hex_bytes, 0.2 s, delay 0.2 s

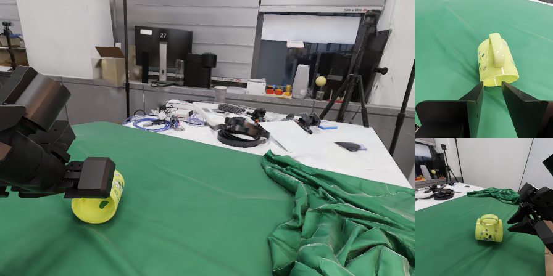R -232 249 375, 1 72 70, 100 -3 2, 27. Camera 352, 2 34 94, 100 -6 0

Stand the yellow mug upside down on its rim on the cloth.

95F83A7ED80955C7C680D
